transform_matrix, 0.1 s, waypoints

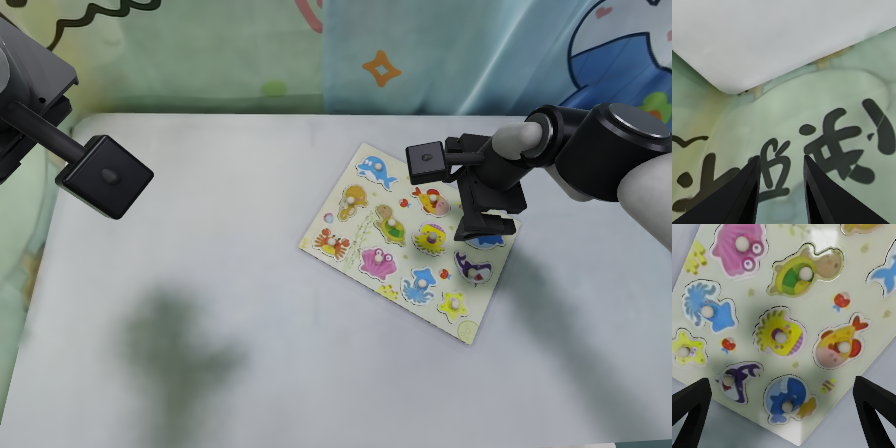R 474 -255 109, -7 18 -98, 100 0 -7, 89. L 446 185 314, 21 37 -91, -87 49 0, 27. Camera 251 -48 607, 37 -7 -93, -5 -100 6
right matrix: 0.011 0.997 -0.071 0.474 0.983 0.002 0.183 -0.255 0.183 -0.072 -0.980 0.109; gripper: 0.089
left matrix: -0.449 -0.869 0.208 0.446 -0.789 0.495 0.365 0.185 -0.420 0.000 -0.907 0.314; gripper: 0.027

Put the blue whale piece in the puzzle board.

right matrix: 0.010 0.999 -0.032 0.472 0.986 -0.005 0.167 -0.217 0.166 -0.034 -0.986 0.134; gripper: 0.090
left matrix: -0.447 -0.869 0.210 0.446 -0.789 0.494 0.365 0.185 -0.421 -0.003 -0.907 0.313; gripper: 0.028
